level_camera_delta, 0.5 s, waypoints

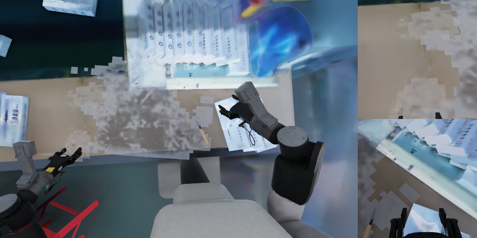R 190 587 75, -36 80 49, 80 0 60, 57. L -451 658 -119, 0 89 46, 100 0 0, 58. Camera 701, 0 100 2, 100 0 0

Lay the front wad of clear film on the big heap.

R500500500500500500499 L499527517501500500499
